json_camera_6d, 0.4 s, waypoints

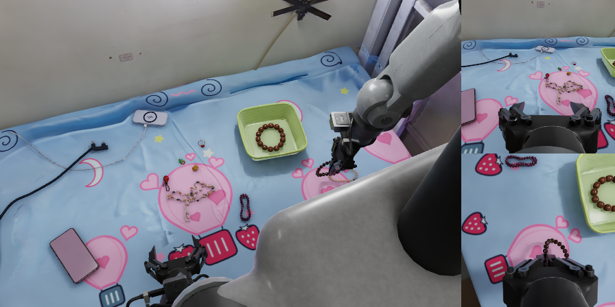R 269 53 1103, -13 53 83, -5 -84 53, 7. L -131 206 947, -22 -37 90, 96 -24 13, 89. Camera 1041, 0 -53 -85
{"right": {"position": [0.269, 0.053, 1.103], "rotation": [-0.990, -0.025, -0.142, -0.055, -0.845, 0.533], "gripper": 0.007}, "left": {"position": [-0.131, 0.206, 0.947], "rotation": [-0.166, -0.899, -0.404, 0.962, -0.237, 0.132], "gripper": 0.089}}

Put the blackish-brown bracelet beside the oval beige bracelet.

{"right": {"position": [0.233, 0.067, 1.122], "rotation": [-0.989, -0.027, -0.145, -0.056, -0.845, 0.532], "gripper": 0.000}, "left": {"position": [-0.131, 0.206, 0.947], "rotation": [-0.166, -0.899, -0.404, 0.962, -0.237, 0.132], "gripper": 0.089}}
